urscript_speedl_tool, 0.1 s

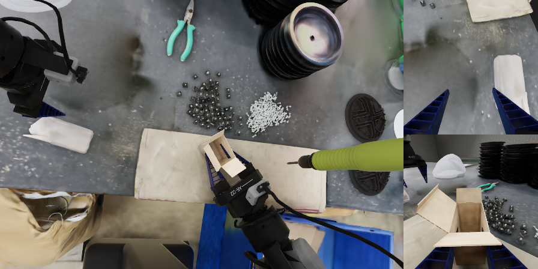R 265 659 62, -51 14 85, 86 0 51, 42. L -51 654 163, 59 79 -16, -25 -1 -97, 74. Camera 698, 33 93 14, 94 -33 0

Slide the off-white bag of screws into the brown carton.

speedl(in_tool([0.000, 0.000, 0.000, 0.00, 0.00, 0.00]), a=5) # right
rq_move(164) # right
speedl(in_tool([0.000, 0.132, -0.038, -0.13, 0.04, 0.14]), a=5) # left
rq_move(72) # left
